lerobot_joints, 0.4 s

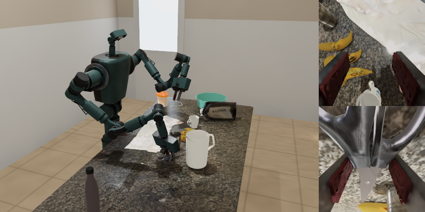R joints 147 -96 84 67 20 -106 -50, 520 -310 28, 14 34 -93, -92 40 1, 36. L joints -142 -107 118 -94 -46 121 67, 429 95 226, -13 -49 -86, -77 60 -22, 41. Camera 948 -1679 847, -32 88 -34, 94 34 0
{"right_j1.pos": 147.4, "right_j2.pos": -96.0, "right_j3.pos": 83.5, "right_j4.pos": 66.9, "right_j5.pos": 20.4, "right_j6.pos": -106.0, "right_j7.pos": -49.5, "right_grip.pos": 41, "left_j1.pos": -141.7, "left_j2.pos": -107.0, "left_j3.pos": 117.7, "left_j4.pos": -94.3, "left_j5.pos": -46.3, "left_j6.pos": 121.5, "left_j7.pos": 66.6, "left_grip.pos": 47}

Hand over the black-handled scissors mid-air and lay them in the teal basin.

{"right_j1.pos": 153.0, "right_j2.pos": -95.3, "right_j3.pos": 85.0, "right_j4.pos": 80.0, "right_j5.pos": 23.6, "right_j6.pos": -123.1, "right_j7.pos": -43.6, "right_grip.pos": 0, "left_j1.pos": -141.3, "left_j2.pos": -106.7, "left_j3.pos": 117.5, "left_j4.pos": -94.5, "left_j5.pos": -46.2, "left_j6.pos": 121.4, "left_j7.pos": 66.7, "left_grip.pos": 48}
